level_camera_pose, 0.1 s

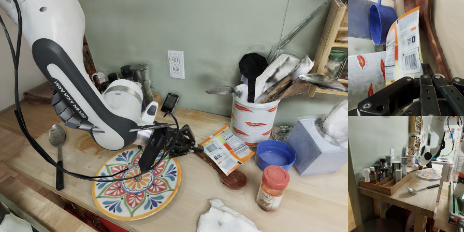R 41 467 462, 87 50 4, -50 87 -2, 0. Camera 517, -5 59 81, 100 9 0
R510617365587550504450587498000

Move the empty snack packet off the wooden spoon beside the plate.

R510616365587550504450587498000
